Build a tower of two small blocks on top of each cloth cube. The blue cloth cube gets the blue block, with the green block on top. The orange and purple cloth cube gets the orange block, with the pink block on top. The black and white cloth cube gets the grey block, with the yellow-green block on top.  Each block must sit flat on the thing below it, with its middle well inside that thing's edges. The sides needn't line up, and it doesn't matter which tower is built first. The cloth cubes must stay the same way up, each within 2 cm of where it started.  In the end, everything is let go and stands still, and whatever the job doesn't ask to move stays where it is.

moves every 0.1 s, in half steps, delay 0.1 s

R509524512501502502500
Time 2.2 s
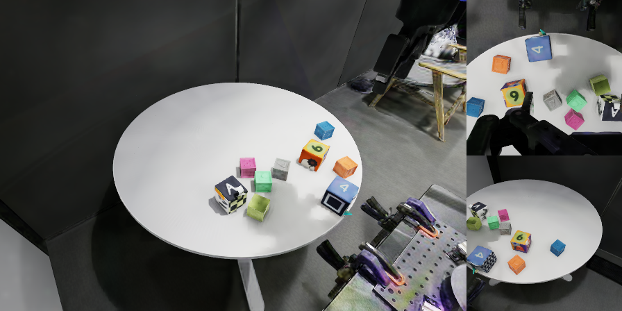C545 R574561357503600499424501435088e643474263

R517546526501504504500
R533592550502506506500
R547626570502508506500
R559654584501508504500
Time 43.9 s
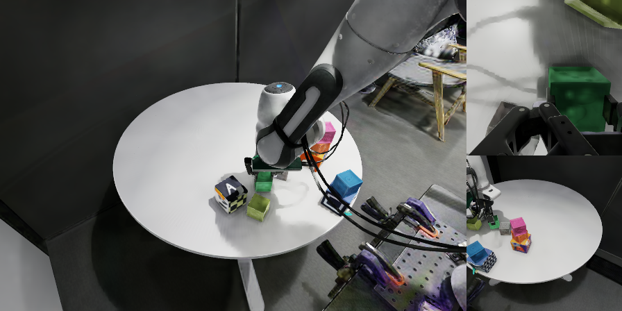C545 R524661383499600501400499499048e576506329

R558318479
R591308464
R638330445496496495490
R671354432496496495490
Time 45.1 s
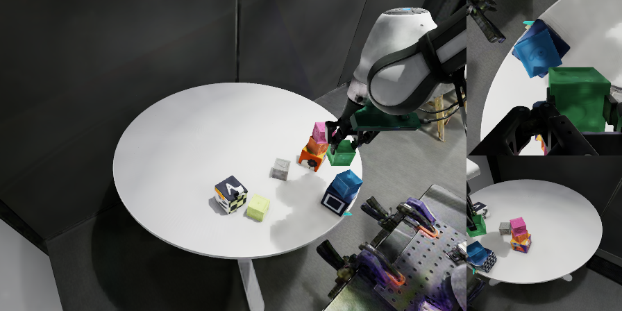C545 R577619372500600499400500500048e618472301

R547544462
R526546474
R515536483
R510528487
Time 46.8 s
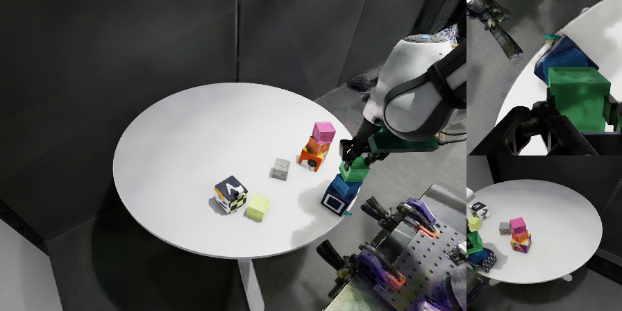C545 R585628366500600499400500498048e617472303

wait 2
R497502497
R495508493
R495510493
R498512494
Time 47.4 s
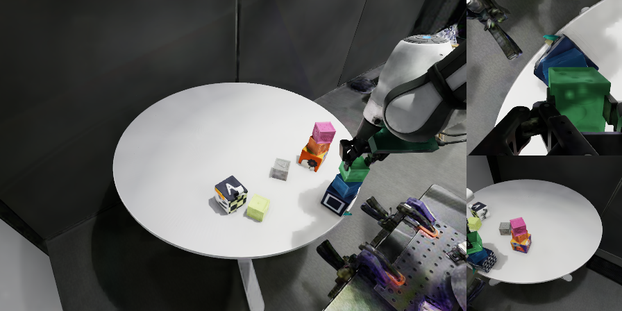C545 R585628366500600500400500498048e617472303

R499510496500500500540
R499510498500500500540
R498508501500500500540
R498506501500500500532
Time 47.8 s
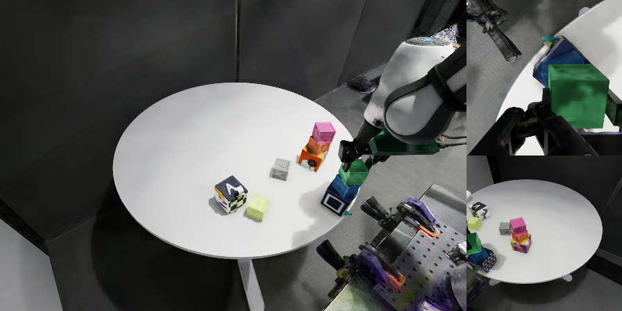C545 R585629365499600500400499498061e617472303

R496482501499500498522
R496460501499500498513
R485422510499504498500
R474388521499508498500
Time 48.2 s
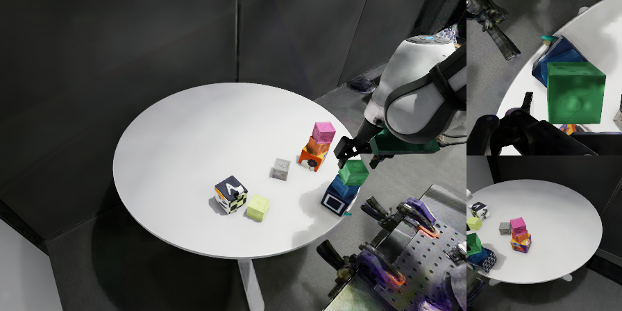C545 R584627365499600500400499497088e618472302

R448392542499516498500
R428408558499520498500
R405464574499526496500
R386514588498530494500
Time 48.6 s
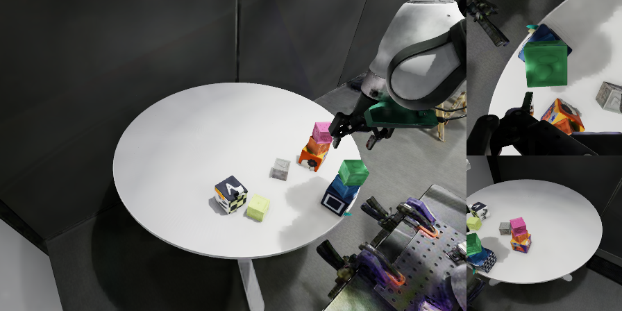C545 R576612371497600501400497503088e623471296

R380572593494532491500
R379612595492530490500
R389644594493528492500
R399660592495526493500
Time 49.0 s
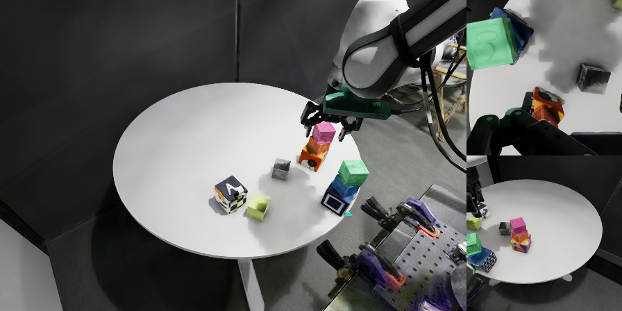C545 R560617382497600501401497516088e610475307

R415656579497524493500
R424646569498520494500
R438622555499518496500
R447604547499514498500
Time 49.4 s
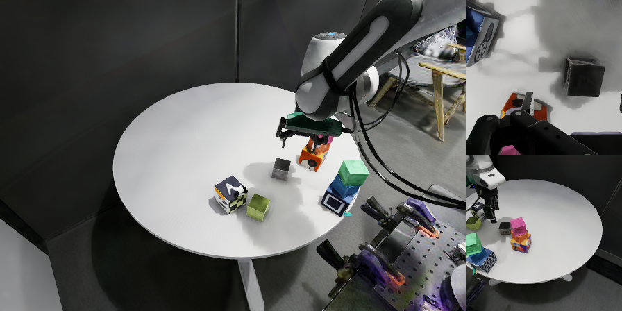C545 R549637391499600500403499525088e593488323

R462578534499512498500
R471560524498510501500
R479538517498508501500
R485522510498508501500
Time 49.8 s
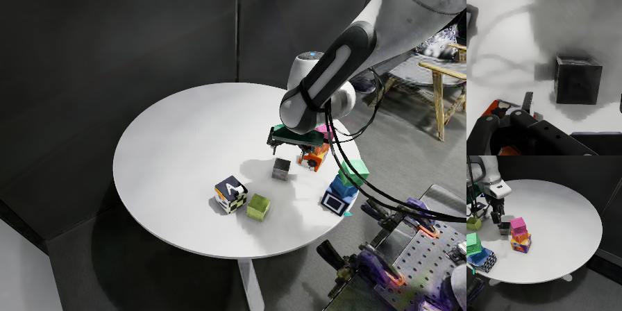C545 R545648395500600500404500527088e586497329

R488512509498506501500
R490508506498506501500
R491508506498506501500
R493508505498506501500
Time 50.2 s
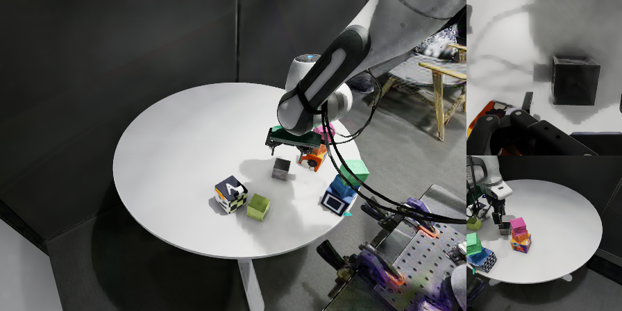C545 R544649396500600501404500528088e585498330

R494508502
R497506503
R499504503
hold
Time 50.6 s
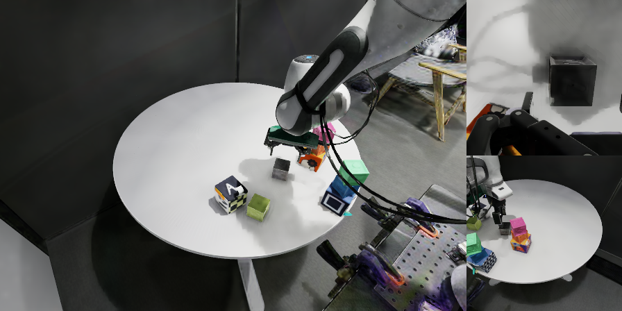C545 R543650397499600500405499530088e585499331

hold
R503498497
R503498497
R503498497
R503498497
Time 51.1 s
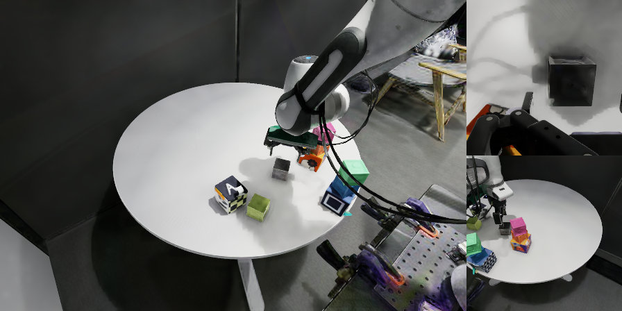C545 R543651397499600500405499531088e585500331

hold
hold
hold
hold
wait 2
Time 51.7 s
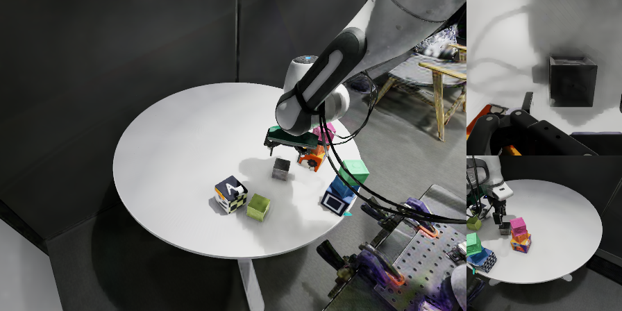C545 R543651397500600500405500530088e585500332

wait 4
R494514507
R489532515
R486554519
R485574521
R495576509
R503572497
R501552497
